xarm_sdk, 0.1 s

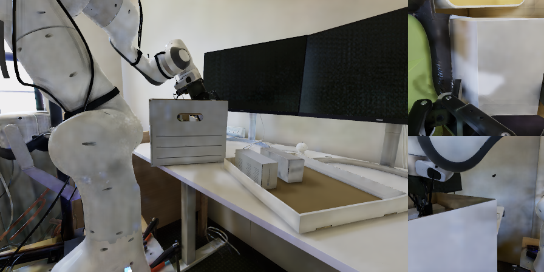R 455 300 183, 41 -18 -89, 82 -35 45, 88. Camera -53 -432 267, 54 82 -19, 84 -54 1
arm.set_servo_cartesian([454.6, 299.8, 183.1, 153.4, 0.3, 66.8])
arm.set_gripper_position(850)

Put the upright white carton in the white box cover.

arm.set_servo_cartesian([451.1, 298.1, 177.3, 153.0, 0.2, 67.2])
arm.set_gripper_position(849)
